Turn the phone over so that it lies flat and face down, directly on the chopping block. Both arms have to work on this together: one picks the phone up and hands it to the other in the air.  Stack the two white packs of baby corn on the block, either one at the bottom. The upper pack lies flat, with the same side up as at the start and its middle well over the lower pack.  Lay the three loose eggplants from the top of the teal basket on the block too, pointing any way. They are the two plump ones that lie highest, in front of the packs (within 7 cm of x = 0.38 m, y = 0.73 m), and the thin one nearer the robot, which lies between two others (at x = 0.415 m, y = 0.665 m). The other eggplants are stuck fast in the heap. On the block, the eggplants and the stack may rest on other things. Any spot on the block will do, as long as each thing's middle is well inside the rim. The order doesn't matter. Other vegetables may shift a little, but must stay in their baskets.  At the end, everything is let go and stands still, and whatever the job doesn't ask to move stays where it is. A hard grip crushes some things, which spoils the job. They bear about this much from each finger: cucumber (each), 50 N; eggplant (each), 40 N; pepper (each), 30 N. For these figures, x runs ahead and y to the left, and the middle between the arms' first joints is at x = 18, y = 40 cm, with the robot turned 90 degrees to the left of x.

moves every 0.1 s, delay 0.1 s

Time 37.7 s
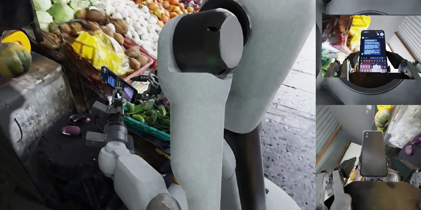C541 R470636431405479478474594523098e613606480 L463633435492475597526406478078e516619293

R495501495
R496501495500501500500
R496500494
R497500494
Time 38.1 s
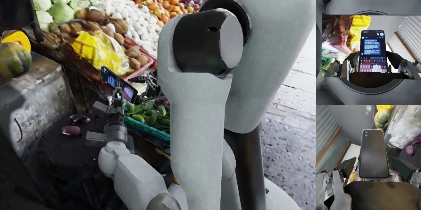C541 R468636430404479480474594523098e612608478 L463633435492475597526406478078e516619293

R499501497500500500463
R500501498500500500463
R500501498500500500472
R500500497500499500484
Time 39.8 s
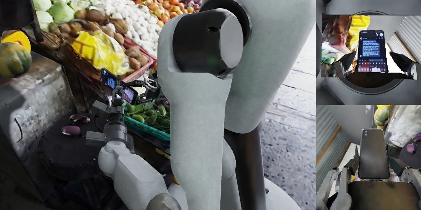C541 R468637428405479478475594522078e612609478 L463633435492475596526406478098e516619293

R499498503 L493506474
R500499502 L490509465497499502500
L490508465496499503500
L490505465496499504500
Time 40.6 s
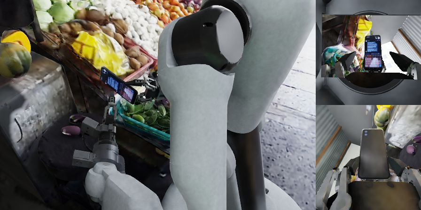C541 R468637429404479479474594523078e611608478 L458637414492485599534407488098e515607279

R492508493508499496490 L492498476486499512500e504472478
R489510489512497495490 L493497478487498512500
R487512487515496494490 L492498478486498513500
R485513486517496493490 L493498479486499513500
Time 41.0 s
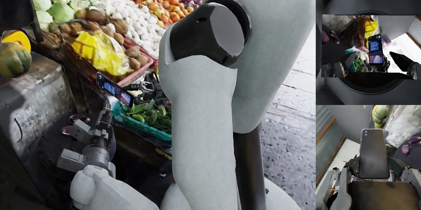C541 R464641426404489475480592535078e609608480 L454638403490505599551414509098e516595269

R485513485517496492490 L492497479486499513500
R485512484516496493490e487500504 L493498479486498513500
R485511483516495493490e486503502 L493497479486498513500
R484512485516496493490 L493497479487499512500
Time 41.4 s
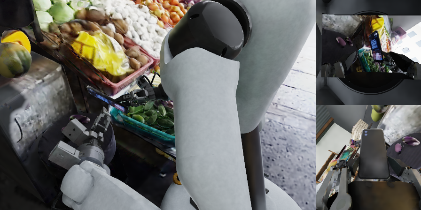C541 R459647421405505470488583554078e604607483 L451638395486522597564427526098e517584263

R483511487517496494490 L492497480487499513500
R485513484516496493490 L492498479486498513500
R485513485516496492490 L493496479486498512500
R485512484517496493490 L493497479486499512500
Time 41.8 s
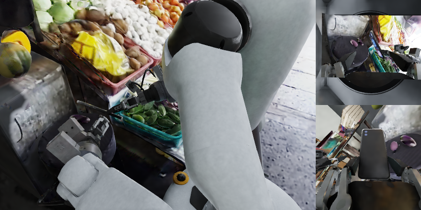C541 R453654416408524469493569572078e596608484 L447638386478538590575447541098e522574259

R484511485517496493490 L493498480486499512500
R485513484516496492490 L492498479486499512500e517488499
R484513485517496493490e470509489 L493497479486499513500e517489499
R484514486517496493490e469509486 L492497480487498513500
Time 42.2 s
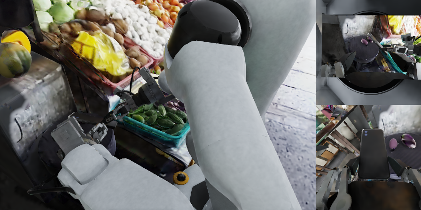C541 R446661409415545473496547588078e581609483 L443638375466553578582475552098e528567258

R484515489516496493490 L494498481487498511500
R482516490517496493490 L494499483489499509500
R482518489518497493490 L496498487491499508500
R482523487518496493490 L497499493495499504500
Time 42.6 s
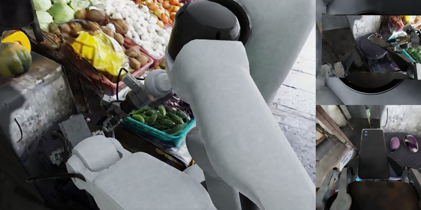C541 R440668404422560481495524597078e567612477 L440638367456560567582498557098e533563258

R481527488517496492490
R488518496511499495490
R489520499507500498490
R488529500507499497490
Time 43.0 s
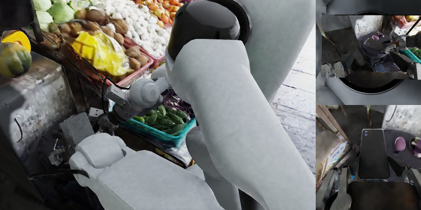C541 R434676399428568490492507599078e553613469 L440638366454561565582501557098e534562258

R490527499506499497490
R491522502504500499490
R493521503
R495520503e493498496
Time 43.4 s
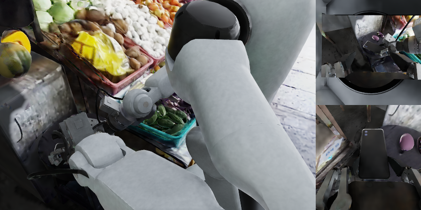C541 R430684398430571493491502600078e549614464 L440638366454561565582501557098e533562258

R497516502e494498497
R496512502
R496506503
R498506503
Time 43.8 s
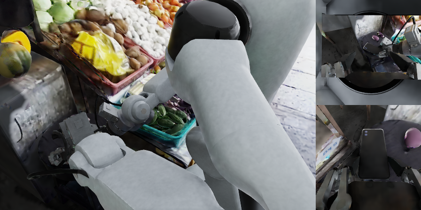C541 R429691398430571493492502600078e546613462 L440638366454561565582501557098e533562258

R498506502
R498507501
R499508501
R499508500
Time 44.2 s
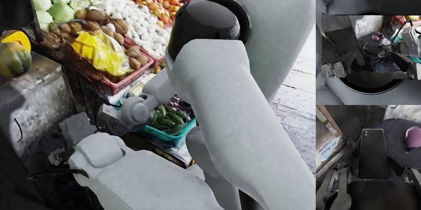C541 R428693398430571493492501600078e546614461 L440638366454561565582501557098e533562258

R500506501
R500503501500500500514
R500501501500500500514
R500501502501500500511
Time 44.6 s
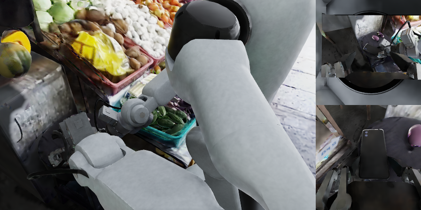C541 R428695398430571493492502600079e546614460 L440638366454561565582501557098e533562258

R500501502
R500501502
R500501502
hold
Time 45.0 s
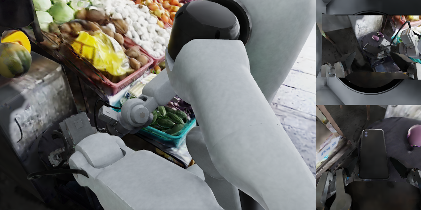C541 R428695398430571493492502600091e546614461 L440638366454561565582501557098e533562258

hold
R502488501
R503474501
R509461507499500500500
R516455516499501499500
R520468523499501498500
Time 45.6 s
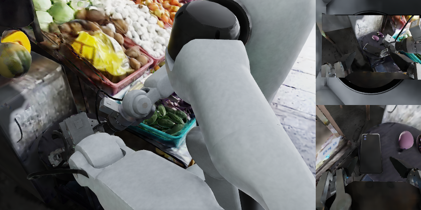C541 R432685402431572494492500600091e548612466 L440638366454561565582501557098e533562258

R520480521499501498500
R522489525500501497500
R513491515e506487521
R513491516499501499508e504484522
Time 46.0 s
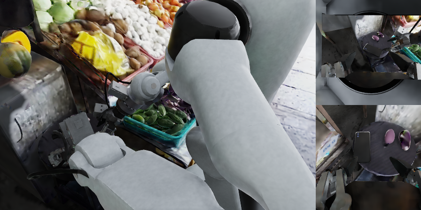C541 R440679410434575495493501600091e555610475 L440638366454561565582501557098e533562258

R519491521500501498508
R523491527500501497506
R514493515
R513491516500501499500e506483518
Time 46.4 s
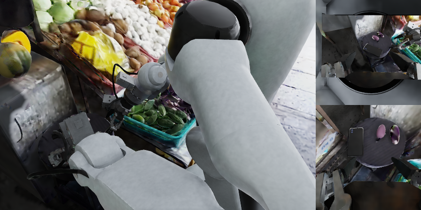C541 R447676419437577496495501600098e560604484 L440638366454561565582501557098e533562258

R520491520500501498500e509478523
R522490528500501497500
R515494516
R513493515500501499500
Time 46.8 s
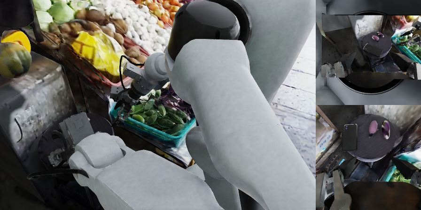C541 R455673429439580497497501600098e565596492 L440638366454561565582501557098e533562258

R519492520500502498500e513480517
R522491528500502498500e516474521
R513493517
R515496516500501498500
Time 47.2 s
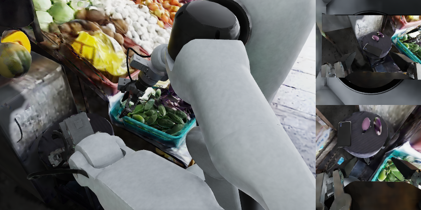C541 R462671438441581499500501600098e572589499 L440638366454561565582501557098e533562258

R520495520499502498500
R522495529500503498500
R514495516e511481511
R513495516499502500500e510481510
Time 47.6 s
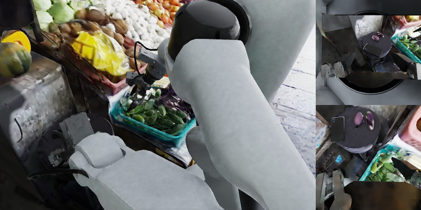C541 R470669447444583501503501600098e580584502 L440638366454561565582501557098e533562258

R519497522500503499500
R524499530500504498500
R514498516
R514499518500503500500
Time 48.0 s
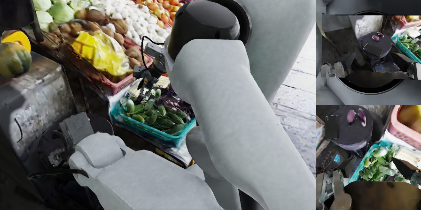C541 R477669456445583503507501600098e587577506 L440638366454561565582501557098e533562258

R518499522500503500500
R522500529500504499500
R514499518
R513499518500503500500
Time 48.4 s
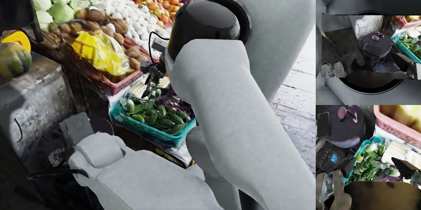C541 R484669466446584506511501599098e596573507 L440638366454561565582501557098e533562258

R517501523500504501500
R521502530500506501500
R515503517500504500500
R514503517500503500500
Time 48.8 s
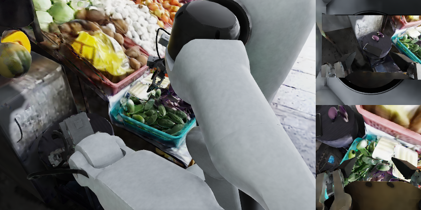C541 R490669476446583509517500599098e605568507 L440638366454561565582501557098e533562258

R518504522499504500500
R523505531500506500500
R514504519500504500500
R514504518500504500500
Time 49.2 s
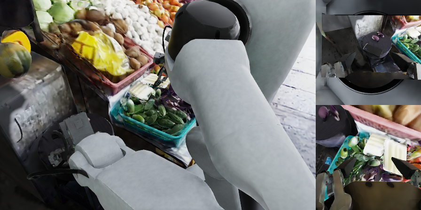C541 R497670485446583512523500597098e612565505 L440638366454561565582501557098e533562258

R515504520500504501500
R518505524500505500500
R514505518500504500500
R509503512
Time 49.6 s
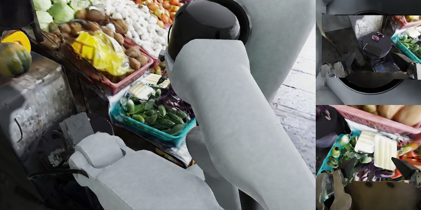C541 R502671493446583516528500596098e617562504 L440638366454561565582501557098e533562258

R508503509500502500500
R507502509
R507502508499502500500
R506502507
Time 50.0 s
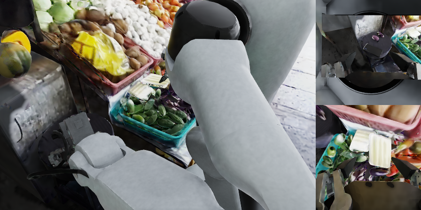C541 R505672497446582517531500595098e619561504 L440638366454561565582501557098e533562258

R505502505500502501500
R505502505
R506502504
R505501506
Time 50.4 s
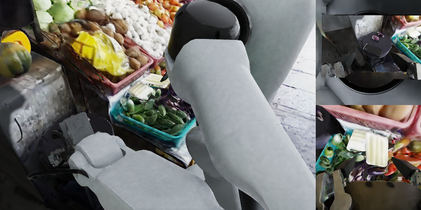C541 R506672499446582518532501595098e621560503 L440638366454561565582501557098e533562258

R503501504
R502501502
hold
hold
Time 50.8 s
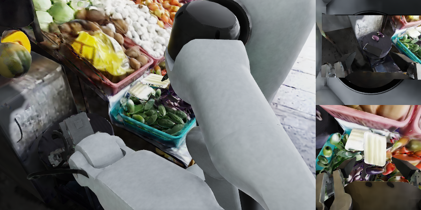C541 R508672500446582518533501595098e622559503 L440638366454561565582501557098e533562258

hold
R494508504500502500500
R488516509
R485523511499502500500
R485525513
R491522508
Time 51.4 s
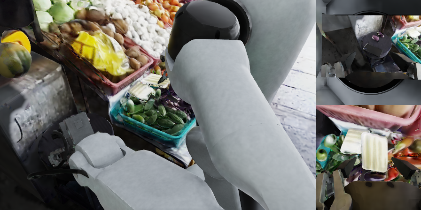C541 R503679504446582519535501594098e616564504 L440638366454561565582501557098e533562258

R498518504
R502512501
R501507500
R499503499500500500471
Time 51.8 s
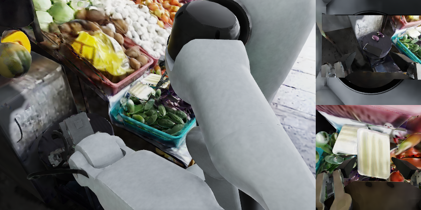C541 R501685505446582519535501594098e612567505 L440638366454561565582501557098e533562258

R500502499500500500471
R500501499500500500479
R500501499500500500488
R500501499500500500488
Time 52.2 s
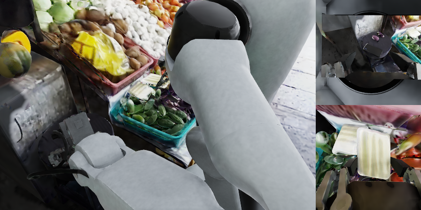C541 R501685505446582519535501594083e612567505 L440638366454561565582501557098e533562258

R500501499500500500488
R504491497
R507481494
R511470489e523488494
R512463485e527485492
R510467485
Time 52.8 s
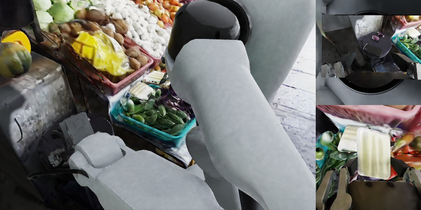C541 R506678503447583520536501593083e618564503 L440638366454561565582501557098e533562258

R508473486
R503484492
R498492498
R497496501
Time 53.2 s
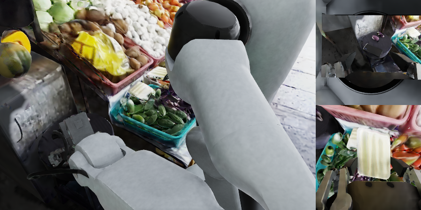C541 R510671498447582519535501594083e624559502 L440638366454561565582501557098e533562258

R497497501
R498498501
hold
hold
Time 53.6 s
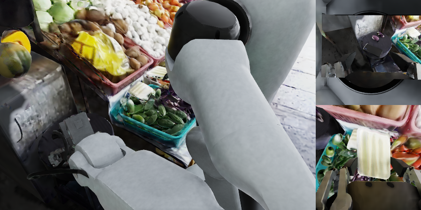C541 R509670499446582519535501594083e624559502 L440638366454561565582501557098e533562258

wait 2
R493499489500497500490
R486498478500494500490
R480497469500492500490
R480498469500492500490
R480499469500492500490
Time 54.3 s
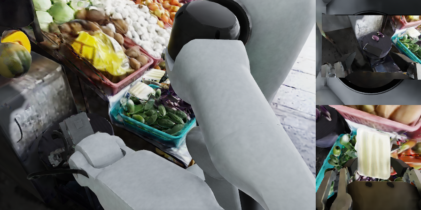C541 R503669490445582515528501596083e620562503 L440638366454561565582501557098e533562258

R480499469500492500490
R480499468500491500490
R480499469500491500490e484517501
R489500482500495500490e491512499
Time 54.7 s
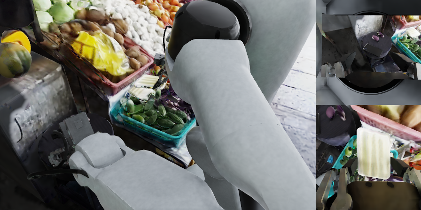C541 R495668477444582508516501599083e612567505 L440638366454561565582501557098e533562258

R487501482500495500490
R483502476500493500490
R478501469500492501490
R488502483500495500490
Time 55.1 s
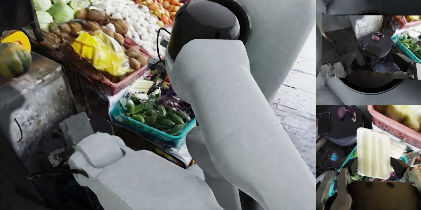C541 R488668468443582503506501600083e606572505 L440638366454561565582501557098e533562258

R487504484500495499490
R481505480501493499490
R477504472500492500490
R487503485500495500490
